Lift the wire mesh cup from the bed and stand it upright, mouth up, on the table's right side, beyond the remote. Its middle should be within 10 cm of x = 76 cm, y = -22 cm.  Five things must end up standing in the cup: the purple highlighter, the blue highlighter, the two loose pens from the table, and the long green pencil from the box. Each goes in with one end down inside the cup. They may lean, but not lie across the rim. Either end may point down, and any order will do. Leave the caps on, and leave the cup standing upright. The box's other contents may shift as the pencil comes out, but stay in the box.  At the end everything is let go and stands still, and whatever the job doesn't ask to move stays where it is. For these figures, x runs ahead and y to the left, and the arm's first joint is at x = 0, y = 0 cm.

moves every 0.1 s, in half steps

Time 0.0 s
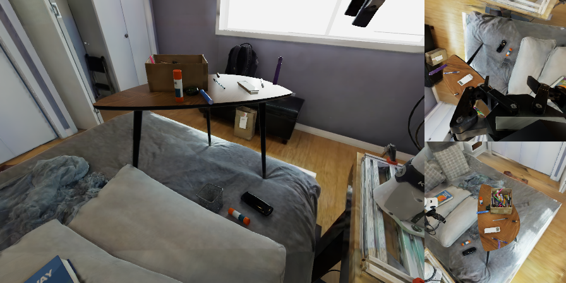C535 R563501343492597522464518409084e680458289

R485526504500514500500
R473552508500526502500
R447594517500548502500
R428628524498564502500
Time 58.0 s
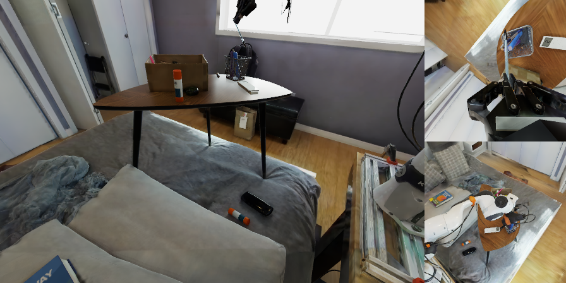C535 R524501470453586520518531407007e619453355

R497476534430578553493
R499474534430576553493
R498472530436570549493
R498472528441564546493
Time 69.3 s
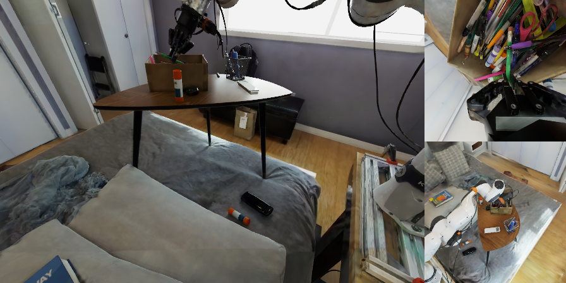C535 R459531429452587488565526429009e589482368

R474378442459492534491
R506360473450496539491
R561366523451512544491
R605376559455526544491
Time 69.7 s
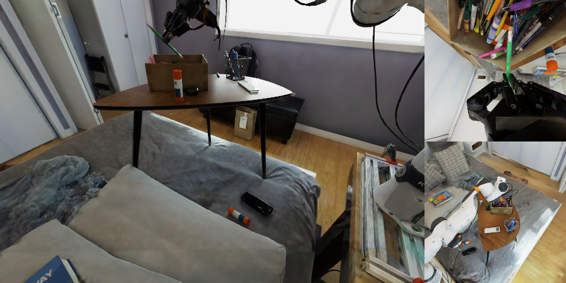C535 R457514427435571473557522421009e595480370

R640402579464540541491
R660428582471552536491
R671456575476560529491
R674478569478564525491
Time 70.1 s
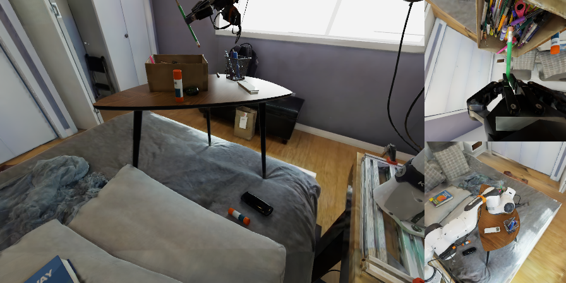C535 R477501446415549482528515405009e615466371

R674496569480566523491
R673504573481568521491
R673510577481568521491
R669510579480566523491
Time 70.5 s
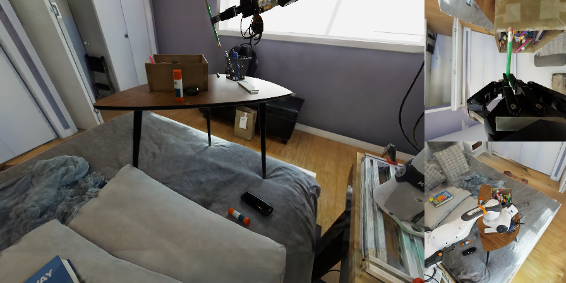C535 R501501462407535509492502400009e627456362

R651508572483562522491
R636506566485556520491
R608500550490546517491
R585494539492538515491
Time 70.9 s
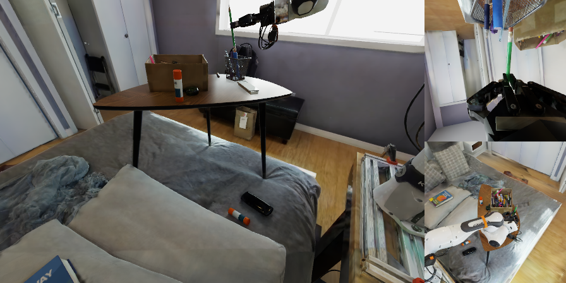C535 R522505475410528532464489407009e632452357

R552486518497524510491
R526480504501512506491
R509476493506506503491
R503476490506502501491
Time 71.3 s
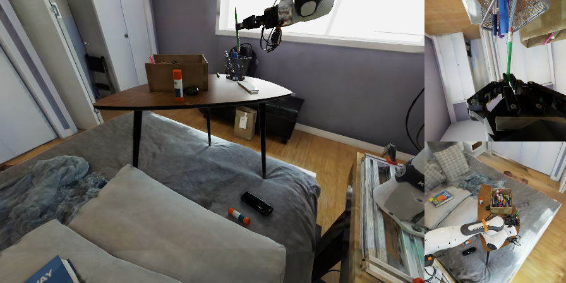C535 R527505477411527538457485411009e633451356

R501476490506502501491
R501476490506502501491
R501480492506502501491
R503486494
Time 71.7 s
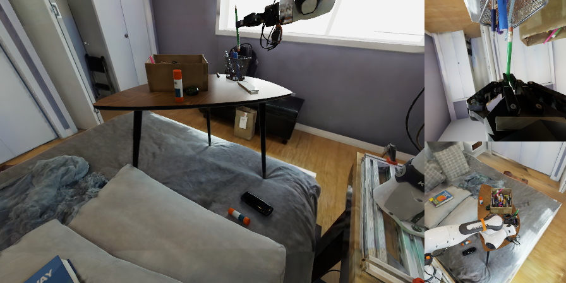C535 R526503476412525539457487411009e633450354

R503494496
hold
hold
hold
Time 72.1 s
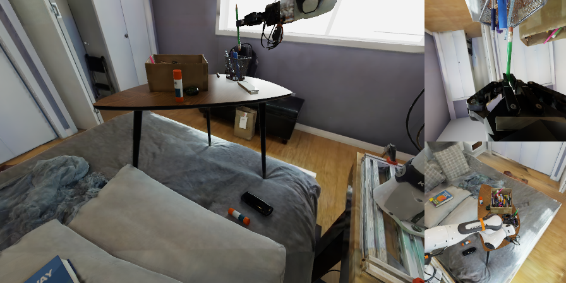C535 R527502475412526540456488411009e632450353

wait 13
R497498504
R497496504
R498496502
hold
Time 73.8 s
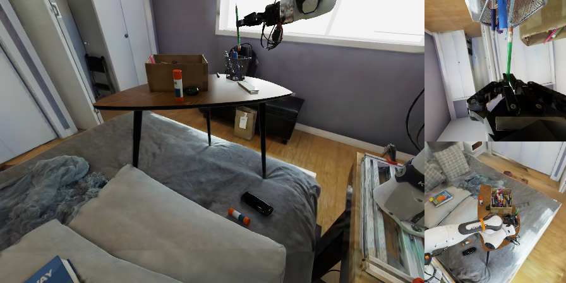C535 R527503476412525540456488411009e633450353

hold
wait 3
R503522496
R505544495502498502491
R510576489504498503491
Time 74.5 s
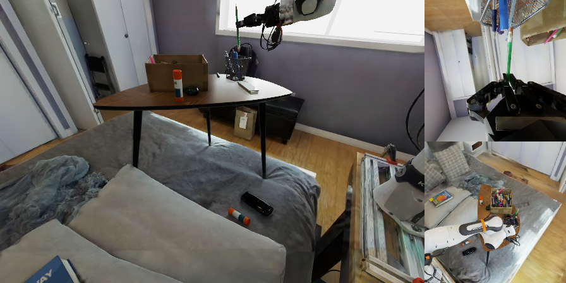C535 R527505476412524540456488411009e633450355

R514602484
R517610480504498503491
R521608481
R520588485
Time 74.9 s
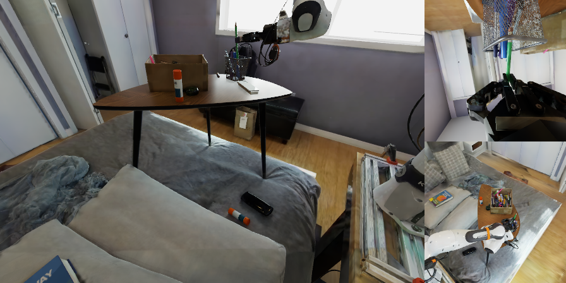C535 R528520474411522540457488410009e634453360

R520572485
R516552486
R514542486
R512526488
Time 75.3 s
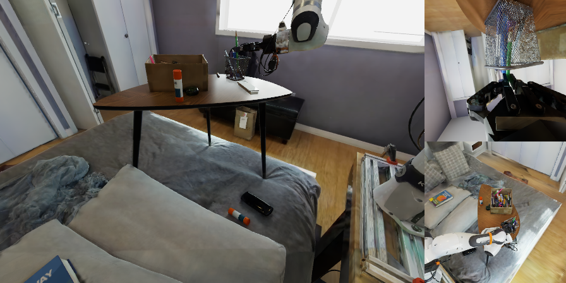C535 R529528474411522540457489410009e635455363

R512516490
R510510489500500500515
R510508489500500500515
R510508489500500498515
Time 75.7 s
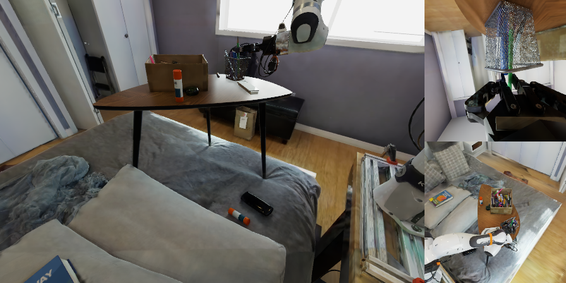C535 R529528474411521540457489410021e635455363

R510508489500500498506
R523492483
R535474479
R553446471500500498507
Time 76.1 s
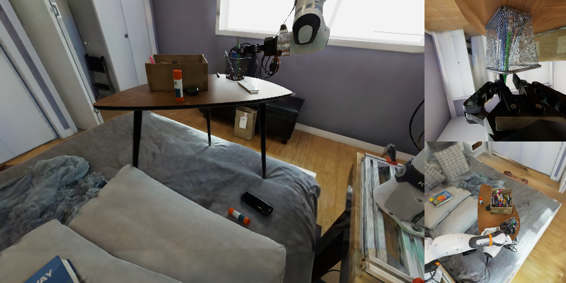C535 R531528473411521540457489410025e636454361

R568422463500500498507
R573408456498500498524
R574404450497500495520
R566414447495498493530
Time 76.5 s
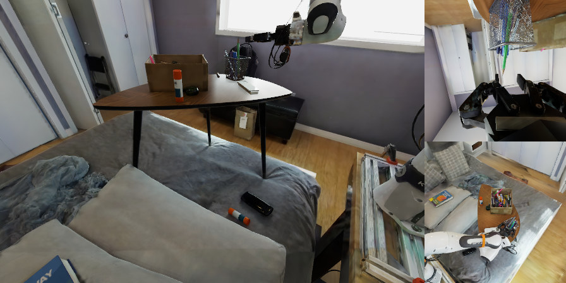C535 R540515471411517541457491410048e635448350

R558426450493498491520
R538456457493498491511
R523480467491498493500
R512498473491498495500
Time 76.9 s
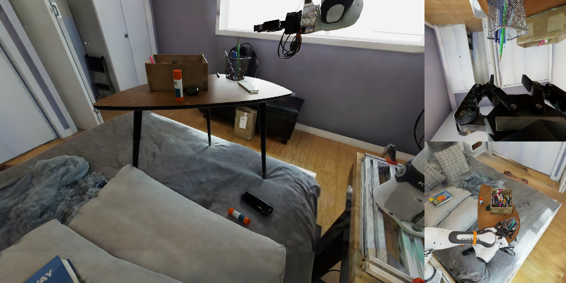C535 R545506467411519541456491410064e633445339

R507506481493498495500
R506508487493498495500
R506504489494498497500
R505500491494498497500
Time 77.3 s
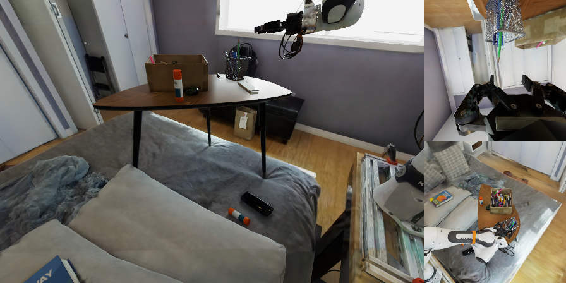C535 R546508466411521540457490410064e632444338

R505498495
R503498496
hold
hold
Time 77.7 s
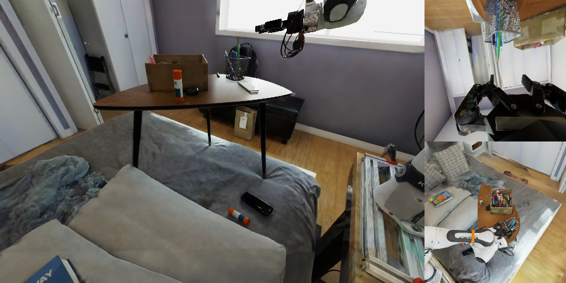C535 R546507465411522540457489410064e632444337

hold
hold
hold
hold
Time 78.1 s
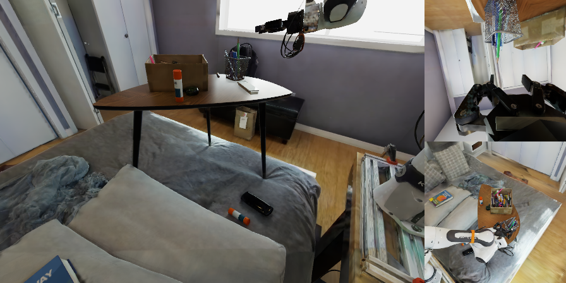C535 R546507465411522540457489410064e632444336

hold
hold
hold
hold
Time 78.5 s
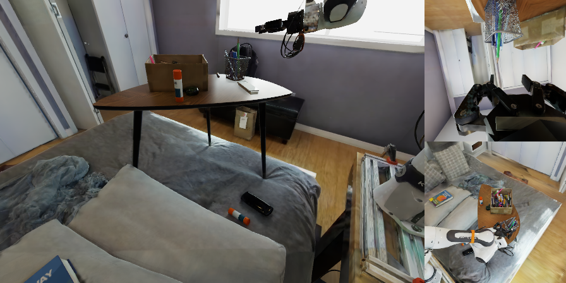C535 R546507465411522540457489410064e632444336

hold
hold
hold
hold
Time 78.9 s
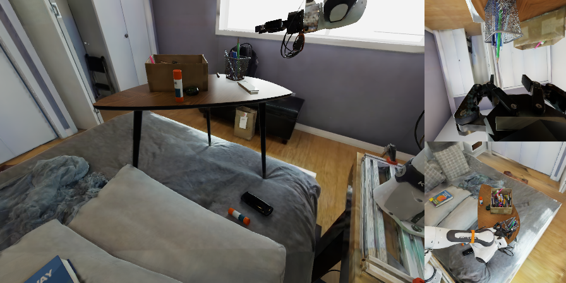C535 R546507465411522540457489410064e632444336

done
